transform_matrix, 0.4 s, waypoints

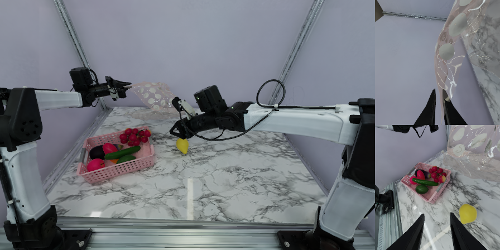R 312 41 207, 31 77 -56, 80 -53 -28, 43. L 562 284 269, 56 -82 -6, -11 -1 -99, 15. Camera -90 2 574, 76 -1 -65, 0 -100 2
right matrix: 0.513 0.799 0.313 0.312 0.361 -0.531 0.767 0.041 0.779 -0.281 -0.561 0.207; gripper: 0.043
left matrix: -0.819 -0.109 0.563 0.562 -0.566 -0.007 -0.824 0.284 0.094 -0.994 -0.056 0.269; gripper: 0.015

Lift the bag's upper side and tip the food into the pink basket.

right matrix: 0.417 0.818 0.397 0.313 0.511 -0.572 0.642 0.048 0.752 -0.065 -0.656 0.188; gripper: 0.054
left matrix: -0.846 0.069 0.529 0.588 -0.523 0.089 -0.848 0.266 -0.106 -0.994 -0.039 0.229; gripper: 0.000
